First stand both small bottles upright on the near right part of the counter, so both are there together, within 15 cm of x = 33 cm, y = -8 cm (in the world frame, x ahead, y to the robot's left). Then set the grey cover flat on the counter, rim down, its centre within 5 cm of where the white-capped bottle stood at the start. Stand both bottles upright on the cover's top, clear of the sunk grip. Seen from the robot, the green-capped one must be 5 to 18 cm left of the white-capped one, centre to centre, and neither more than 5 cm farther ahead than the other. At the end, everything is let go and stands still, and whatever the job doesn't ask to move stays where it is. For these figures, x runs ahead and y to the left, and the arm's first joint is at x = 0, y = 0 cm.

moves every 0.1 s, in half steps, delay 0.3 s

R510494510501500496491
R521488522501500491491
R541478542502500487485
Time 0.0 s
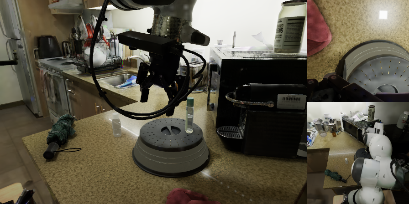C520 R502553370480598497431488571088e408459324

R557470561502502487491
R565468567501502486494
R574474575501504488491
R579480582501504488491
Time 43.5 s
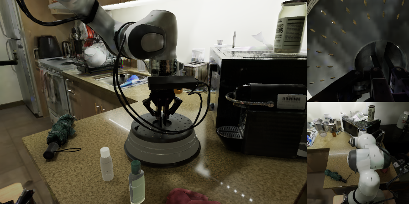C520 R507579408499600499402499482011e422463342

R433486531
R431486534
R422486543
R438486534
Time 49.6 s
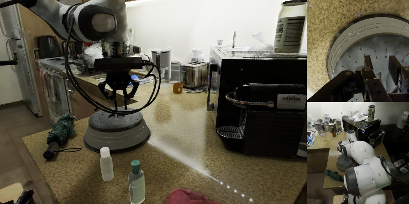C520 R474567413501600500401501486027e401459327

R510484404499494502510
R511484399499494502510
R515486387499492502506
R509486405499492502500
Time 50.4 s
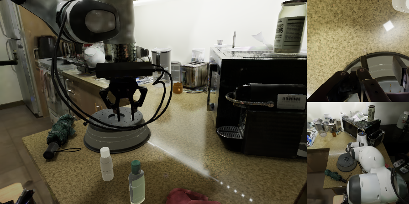C520 R481567390501600501401501486038e394459317

R506486406499492502507
R507486404499492502507
R512488395499492502500
R506488413500494503500
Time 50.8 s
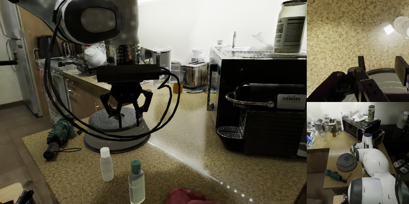C520 R484567379501600500401501486044e391460314

R503490414500494503506
R502492418500492503506
R501494420500492503500
R502494425499492504500
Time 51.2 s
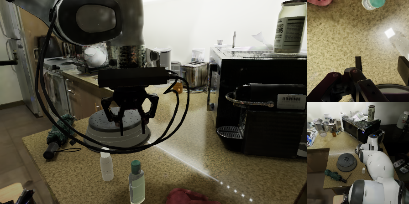C520 R488567367501600500401501487051e389461311

R498494434500492503500
R493494451500492503500
R492498460500492503500
R490500466499492502500
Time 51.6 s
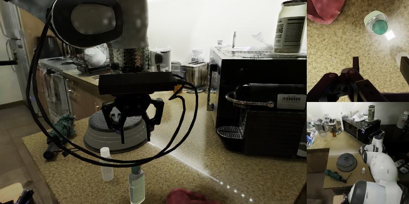C520 R490567358501600500401501486056e387461309

R492504467499492502500
R493504468500494503500
R496506468502494501500
R498506469502494501500
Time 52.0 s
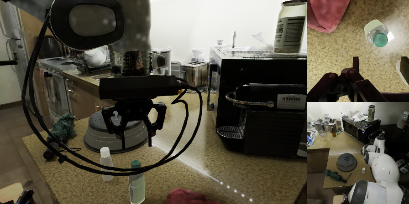C520 R491568354501600500401501486056e387462309

R498506472500492500500
R499504477500492500500
R500502483501492498500
R501500486501492498500
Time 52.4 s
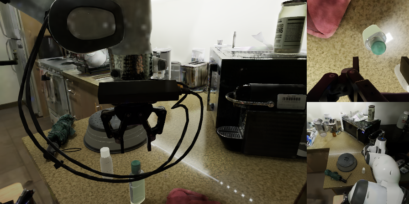C520 R491569351500600500401500486056e387462309

R501498486501494498500
R501498486503494500500
R501498486503494500500
R499498487
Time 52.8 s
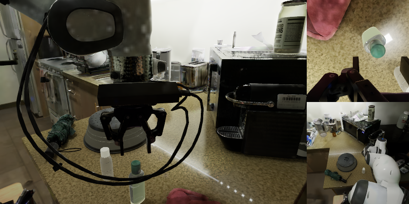C520 R491570351500600499401500486056e387462309

R499496492
R497496498
R497496500
R497498500
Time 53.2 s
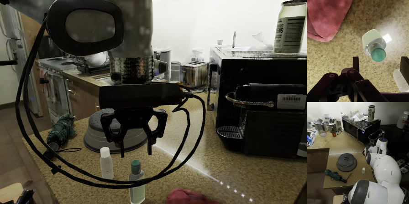C520 R491570349499600500401499484056e387462308

hold
hold
hold
hold
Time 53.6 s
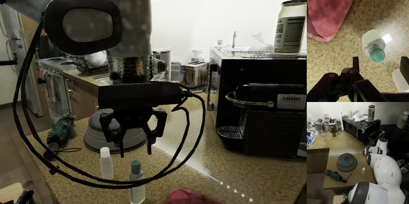C520 R491570349500600501401500483056e386462308

hold
R500508500
R501516498
R501534496
R502548494
R504550495
R505548496
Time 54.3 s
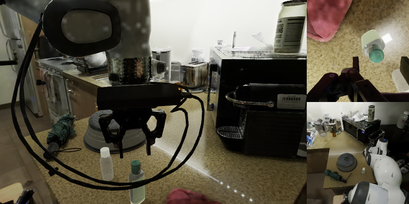C520 R490571349500600501401500483056e386462308

R507538500
R507528500
R507520500
R507516500
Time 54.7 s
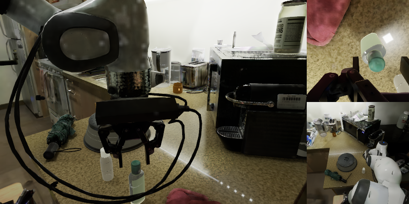C520 R490576348500600501401501484056e388462308

R507512500
R507510500
R507508500497500500460
R507508500497500500460
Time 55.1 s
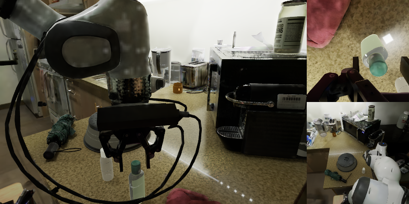C520 R490579348500600501401501484056e389461309

R506506499497500500460
R504504501499500502460
R504502501499500502469
R504498501500500500478
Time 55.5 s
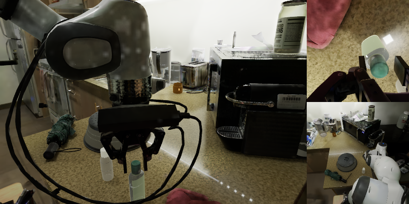C520 R490579348500600501401501483036e390461310

R503498502500500500478
R502498501500500500478
hold
hold
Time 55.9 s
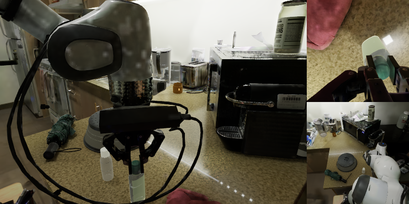C520 R491580348500600500401500483022e390461310

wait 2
R499480502
R499462502
R499418502
R492380501
R483348513
R474332526
R461364551
R451400571
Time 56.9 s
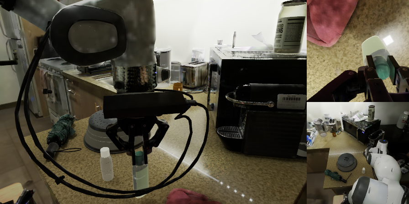C520 R493568348501600499401501483022e388462308

R444436585502504504490
R452462567501506506490
R453478569501506506490
R453486572501506506490
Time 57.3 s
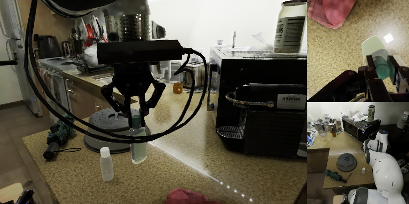C520 R491552355502600500402502481022e382463305

R448490583499506504490
R455492569498506506490
R456492574498508506490
R457494577498508506490
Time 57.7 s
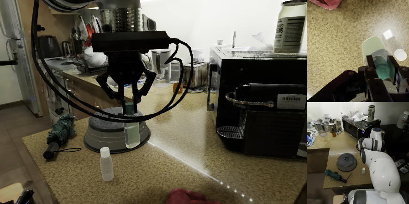C520 R486549365502600501402502480022e382463305

R455494586499508504490
R460494572499506504490
R461494575499506504490
R463494579499508504490
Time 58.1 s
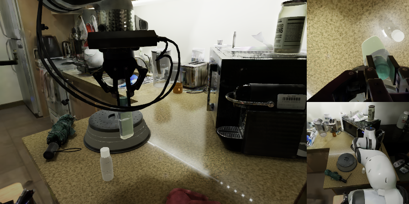C520 R481549378502600500402502480022e384463307

R459494588500508503490
R465494576500508503490
R466496579500506503490
R465496583500508503490
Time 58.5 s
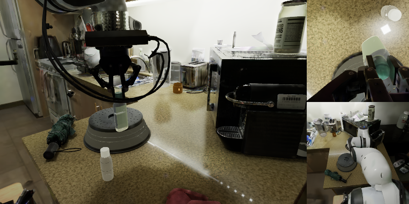C520 R476549389501600500402501480022e386462310

R463496592502508504490
R468496578500508503490
R469496581502506501490
R468496585502506501490
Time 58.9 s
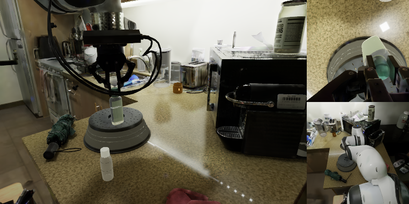C520 R472549398501600499402501480022e389461313

R461496595503508502490
R466496579503508502490
R466496581500508503490
R466496584500508503490
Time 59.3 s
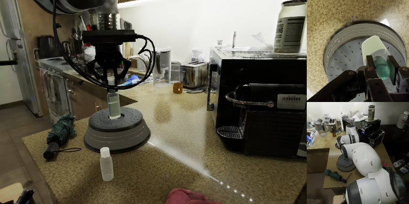C520 R468549409501600499402501480022e392460318

R462494594500506503490
R467496580500506503490
R465498583500506503490
R464500585502508504490
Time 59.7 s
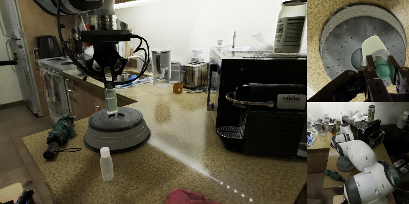C520 R463549420501600499402501480022e396459323

R461500592503508502490
R466500579502508501490
R471512568500508503490
R477522555500506503490
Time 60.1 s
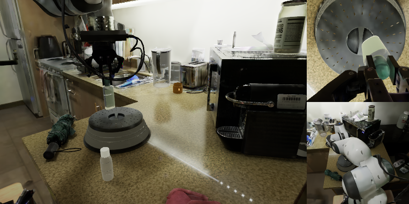C520 R459549432501600499402501480022e400459329

R482526546502506501490
R484526540500506500490
R484520533500506500490
R488516523500506500490
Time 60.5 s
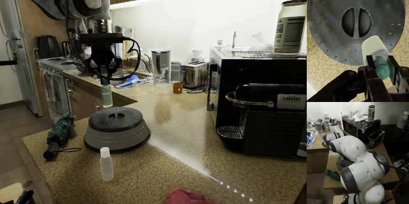C520 R455553442500600500402500480022e404460336

R492512514501506498490
R495510506501506498490
R495510504501506498490
R494510501500506497490
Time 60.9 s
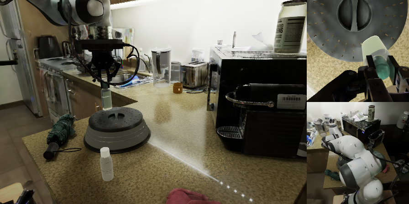C520 R454557445499600500402499480022e406460339

R493510500500506497490
R492512497500506497490
R492508497500506497490
R492504497500506497490
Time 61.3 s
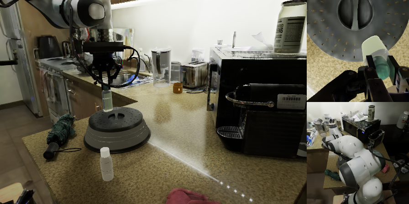C520 R454559446499600500402499480022e407461341

R491504496500506497490
R491504496500506497490
R491504496500506497490
R492504497500506497490
R494504495
R495504494
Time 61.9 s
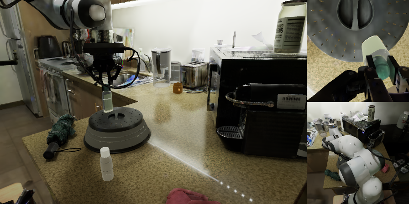C520 R454559446499600500402499481022e407461341

R495504494
R496504492
R497504493
R501500496500500500534
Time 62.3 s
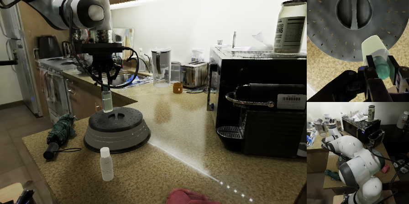C520 R454559447500600500401500483022e407461341

R504494498500500500534
R504494498500500500534
R504490501500500500524
R506472499500500500516
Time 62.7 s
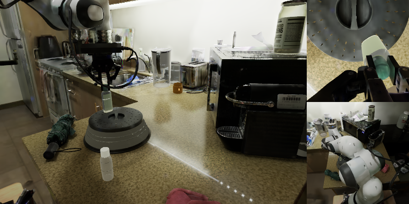C520 R453559447500600500401500483027e407461341

R507456497500500500506
R511432468
R516412437
R519430408
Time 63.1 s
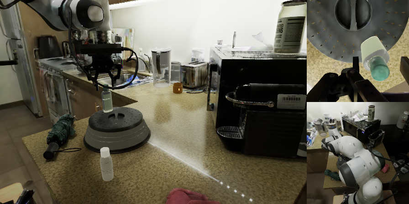C520 R453559447500600500401500483058e406460340

R521456389
R516486381
R507498404499494504500
R504506409501494506505
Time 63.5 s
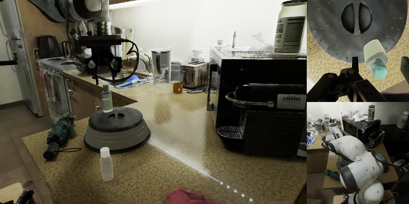C520 R457551440502600500401502486058e403460334

R505508410504494505505
R510512404504494505500
R508506424505494504500
R509506423506494505500
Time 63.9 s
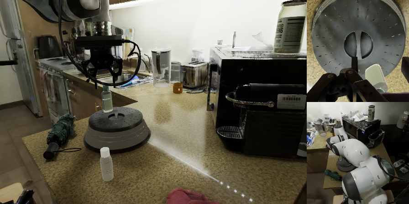C520 R458553428502600498401502486061e398459328

R508508420508494503500
R511512409508494503500
R510506428508494503500
R509506425506494502500
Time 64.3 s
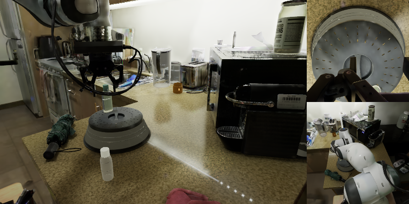C520 R460557415501600497401501485063e394459321

R512506422506494502500
R514512412506494502500
R515506427504494501500
R516508423504494501500
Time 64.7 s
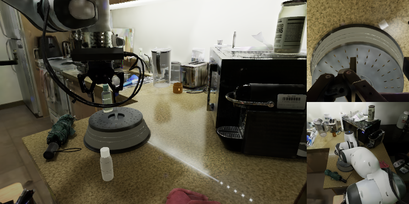C520 R461561405501600498401500486063e390460316

R516508420506494499500
R518512410506494499500
R515506427506494499500
R514508429506494499500
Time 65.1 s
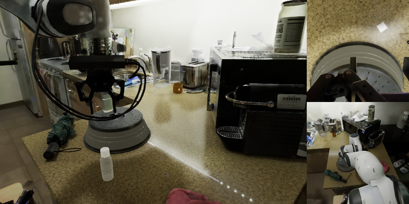C520 R463564395500600498401499486063e387461311

R514510433506492499500
R514512433504492498500
R514510439504492501500
R512506449504494501500
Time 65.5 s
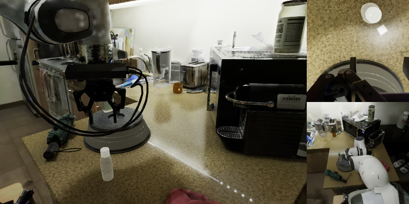C520 R465568383500600498401500486063e383463306

R510500465506494499500
R510500473506494499500
R511502478504494498500
R510504480503494500500
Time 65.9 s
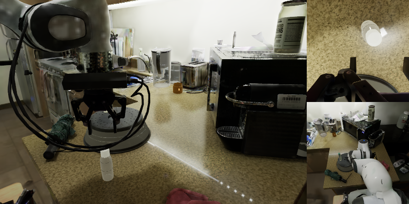C520 R466571375500600498401499486063e380464304

R510504480503494500500
R511504481504494501500
R511504481504494501500
R513502482504494501500
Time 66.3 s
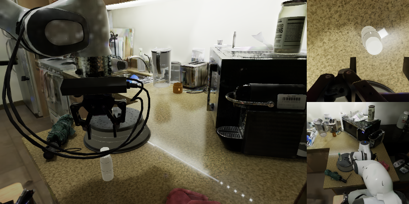C520 R466573374500600498401500486063e379465303

R511498485504494501500
R510494490503494500500
R510490493503494500500
R510490493503494500500
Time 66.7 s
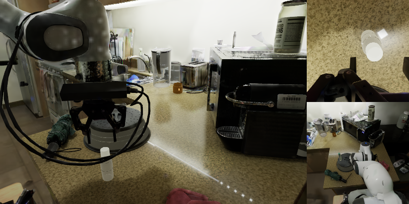C520 R466575372500600499401500486063e379465303

R510488493504494501500
R510488493504494501500
R509490494
R507490497
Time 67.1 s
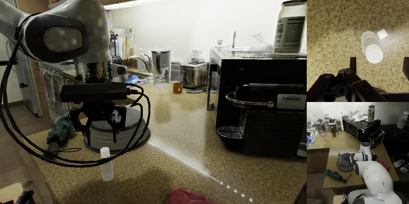C520 R466576371500600498401500485063e379465303

R504492501
R502496501
hold
hold
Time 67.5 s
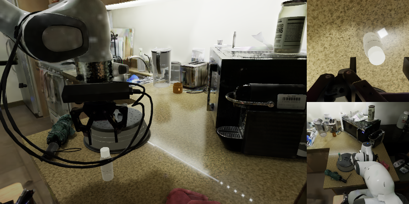C520 R467574370500600500401500483063e379465302

hold
R499508502
R499516502
R497540500
R497564500
R497586500
R497598500
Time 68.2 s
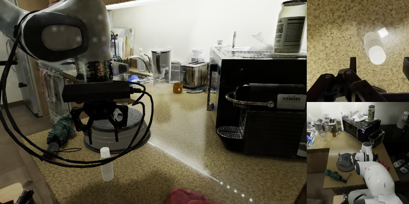C520 R468574370500600501401501483063e379465302

R498586499
R498570499
R500548500
R500536500
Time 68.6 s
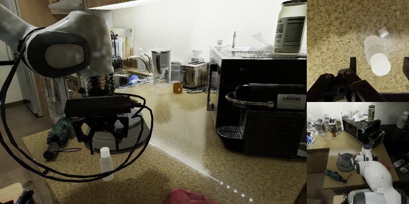C520 R467584371500600501401500483063e383463306

R499526502
R497520500
R497516500500500497460
R497514500500500497460
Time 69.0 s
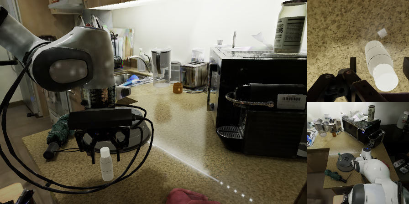C520 R468590370499600500401499483063e388461310

R497514500498500499460
R496514499498500499460
R496512499498500499463
R496512499498500499467
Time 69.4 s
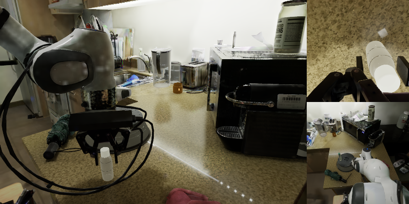C520 R468591371500600500401500483043e388461310

R496512499498500499467
R496512499498500499468
R496512499
R494512498
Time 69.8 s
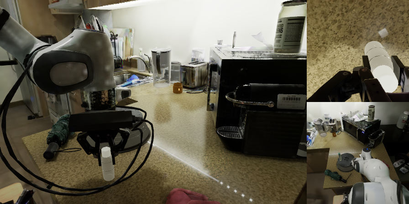C520 R468591371500600501401500483033e388461310

R494512498
R494512498
R494496498
R494480498
R494440498
R494400498
R495360506
R496336516
R499348553
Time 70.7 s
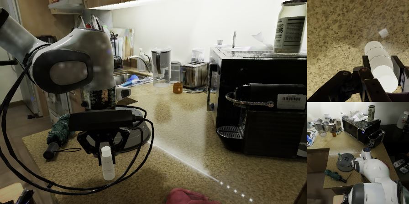C520 R468589371500600501401500483032e387462309

R500370586
R497416606
R497454614497504508490
R501480612496504509490
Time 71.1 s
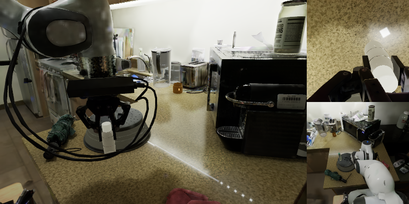C520 R470570374502600501402503482032e380464303

R500492582495506511490
R505494585496506509490
R508492592497506508490
R507488606498506506490
